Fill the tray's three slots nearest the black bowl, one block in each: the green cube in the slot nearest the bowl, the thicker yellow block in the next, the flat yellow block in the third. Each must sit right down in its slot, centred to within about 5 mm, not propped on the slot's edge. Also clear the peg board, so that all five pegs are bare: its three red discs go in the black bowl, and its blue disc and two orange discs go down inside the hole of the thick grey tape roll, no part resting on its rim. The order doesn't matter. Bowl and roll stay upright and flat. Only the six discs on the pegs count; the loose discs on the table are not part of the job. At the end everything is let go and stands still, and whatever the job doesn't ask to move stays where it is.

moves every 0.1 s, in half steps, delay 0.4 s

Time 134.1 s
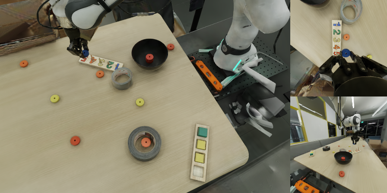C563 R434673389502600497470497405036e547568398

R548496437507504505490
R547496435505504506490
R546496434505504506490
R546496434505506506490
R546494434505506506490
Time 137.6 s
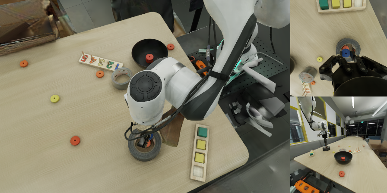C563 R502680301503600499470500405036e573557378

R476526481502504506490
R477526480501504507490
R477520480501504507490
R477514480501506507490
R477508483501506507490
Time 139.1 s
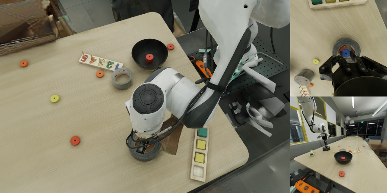C563 R500686298500600500468500405036e571561374

R504496505
R504496505
R504496505
R504496505
R504496505
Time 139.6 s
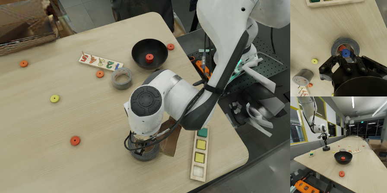C563 R499687298500600500468500405036e570562374

R504496505
R503496503
R503496503
R501496502
R502510499
R502524496
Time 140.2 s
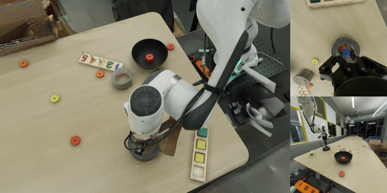C563 R499687298500600501468501405036e570562374

R502538496
R500552497
R499552496
R496546495
R495534494497500503514
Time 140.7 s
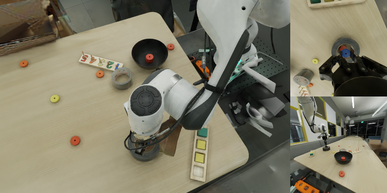C563 R499686298500600501468501405036e570562374

R493522492495500504507
R493516492495500504507
R496516495
R497516497
R497514497
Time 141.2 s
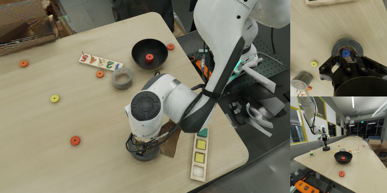C563 R500692298501600502468502405036e568563372

R499512498
R499506498
hold
hold
R499484498
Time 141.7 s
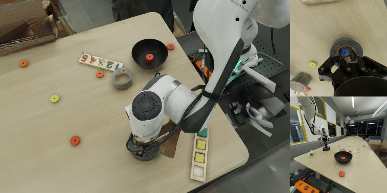C563 R500693298500600500468500405043e568564372

R499472498
R499450498
R499428498
R500412500502500499540
R503404503503500497540
R505404506503500497539
R508408506503500497530
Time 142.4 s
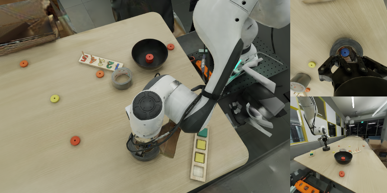C563 R499692297499600499468499405043e568563372

R508424506503500497521
R508436506505500496511
R508456506
R508472506
R507484505
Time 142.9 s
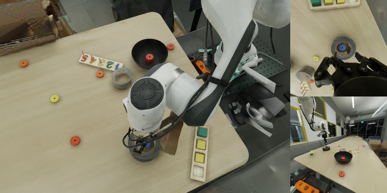C563 R498678297498600498468498405078e572559376

R507488505
R507490505
R505490503
R504490502
R503490500
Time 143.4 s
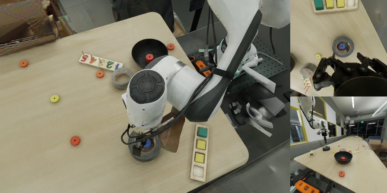C563 R498672297499600499468498405085e574557378

R503494500
R503496500
R503500500
hold
hold
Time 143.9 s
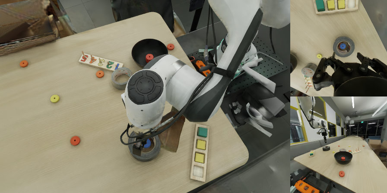C563 R499671298500600500468500405085e574557378

hold
hold
hold
hold
hold
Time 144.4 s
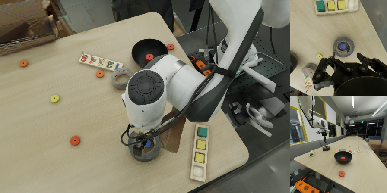C563 R499671297500600501468501405085e574557378

hold
hold
hold
hold
hold
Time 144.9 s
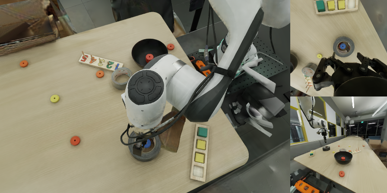C563 R499671297500600501468501405085e574557378

hold
hold
hold
hold
hold
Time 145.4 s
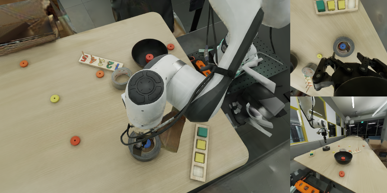C563 R499671297500600501468501405085e574557378

done
